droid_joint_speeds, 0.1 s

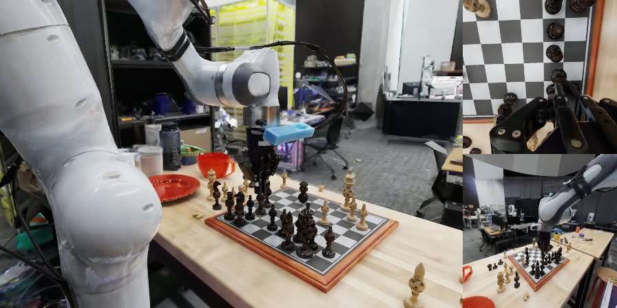R joints -6 -18 18 -148 7 131 -82, 412 82 120, 1 -1 -100, -100 3 -1, 9. Camera -104 -389 395, 64 72 -25, 75 -67 -1

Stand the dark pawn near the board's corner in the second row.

[0.00, 0.05, 0.01, -0.02, -0.01, 0.07, 0.01, 0.99]
